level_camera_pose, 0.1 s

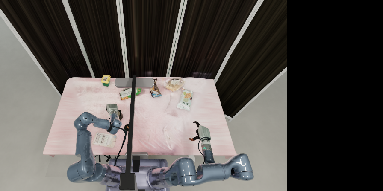R 359 1090 434, -68 58 45, 28 -37 89, 106, tips -36 52 142, -43 149 139, -42 70 87, -53 73 70, -68 73 59. L -211 1174 609, 0 100 0, -9 0 100, 97, tips -3 62 141, 9 146 142, 20 71 92, 35 74 76, 51 71 68. Camera 1247, 1 83 55, 100 -2 0
R590773358432558545528463589106t500500500i500500500m500500500r500500500l500500500 L447793402500600500491500600097t500500500i500500500m500500500r500500500l500500500

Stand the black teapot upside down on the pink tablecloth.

L450796404500600500492500600102
